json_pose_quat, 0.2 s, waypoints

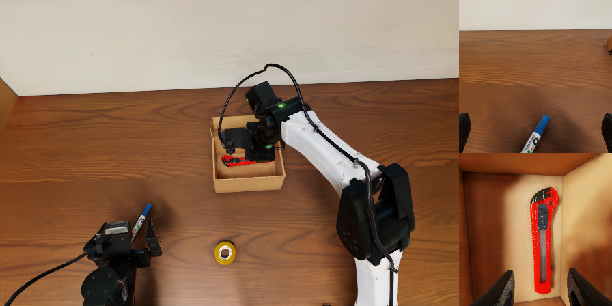R 435 -21 105, 19 28 -94, 98 4 21, 36. L 232 271 149, 96 11 -27, 9 -99 -8, 93. Camera 43 31 792, 50 0 -87, -4 -100 -2
{"right": {"position": [0.435, -0.021, 0.105], "rotation": [0.029, -0.671, -0.722, -0.170], "gripper": 0.036}, "left": {"position": [0.232, 0.271, 0.149], "rotation": [0.060, -0.798, -0.012, -0.600], "gripper": 0.093}}

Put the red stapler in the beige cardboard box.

{"right": {"position": [0.435, -0.040, 0.156], "rotation": [0.063, -0.750, -0.638, -0.160], "gripper": 0.035}, "left": {"rotation": [0.060, -0.797, -0.012, -0.600]}}
